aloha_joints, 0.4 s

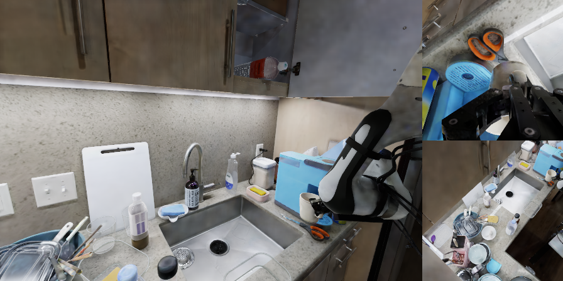R joints -12 21 0 -148 19 199 -5, 521 -177 139, 44 -22 -87, 44 90 -1, 9. Camera 165 462 540, 89 -41 -21, -41 -91 3
[-0.214, 0.368, -0.003, -2.575, 0.340, 3.474, -0.089, 0.10]

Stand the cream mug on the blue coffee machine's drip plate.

[-0.377, 0.369, 0.027, -2.620, 0.245, 3.521, -0.035, 0.00]
